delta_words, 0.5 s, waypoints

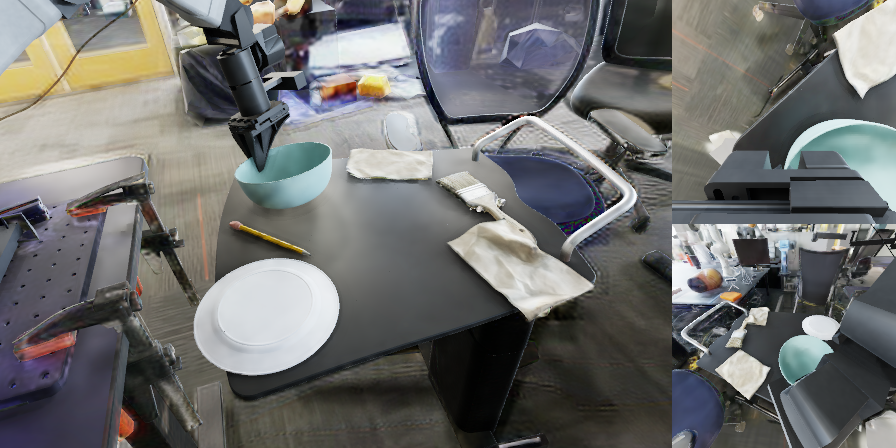R -177 381 667, 19 98 -5, 76 -18 -62, 7. Camera 422, -5 62 78, 100 7 0

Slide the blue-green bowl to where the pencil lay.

R left 8 up 10 away 28 tipaway 6 cw 1 tipleft 1 close 7
